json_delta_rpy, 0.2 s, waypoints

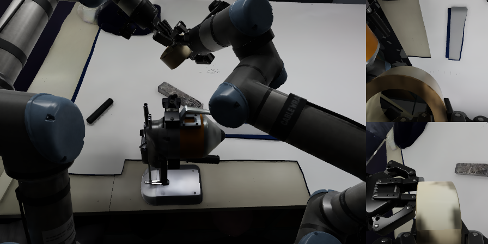R 515 -40 484, 63 40 -67, -24 -72 -65, 49. L 579 -33 455, -22 -73 -64, 97 -15 -17, 18. Camera -120 -1 896, 65 -6 -76, -4 -100 5

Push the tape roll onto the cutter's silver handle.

{"right": {"position": {"x": -0.3, "y": -0.5, "z": -0.3}, "rotation": {"roll": -0.3, "pitch": -0.4, "yaw": 0.2}, "grip": 0.10}, "left": {"position": {"x": -0.1, "y": 0.0, "z": -0.3}, "rotation": {"roll": -0.4, "pitch": 0.0, "yaw": 0.0}, "grip": 0.55}}
